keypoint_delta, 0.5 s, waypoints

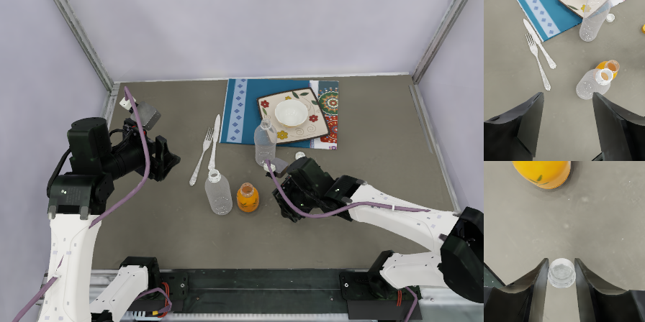R 83 871 351, -50 81 31, 64 10 76, 29. L -204 640 401, 54 46 70, 81 -5 -59, 56. Camera 959, -4 86 50, 100 5 0

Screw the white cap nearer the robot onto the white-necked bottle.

R520442535438418510421456472 L506512518525477467552481483
